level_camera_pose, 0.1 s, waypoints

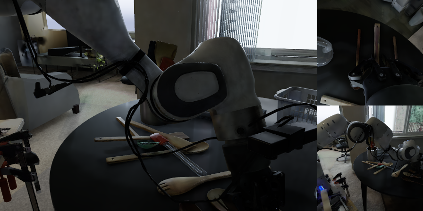R 187 351 321, 23 88 -41, -86 -1 -51, 34. Camera 373, 0 34 94, 100 0 0
R547588330523588459414499449034

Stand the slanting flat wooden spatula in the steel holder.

R547588330524588459414500449034
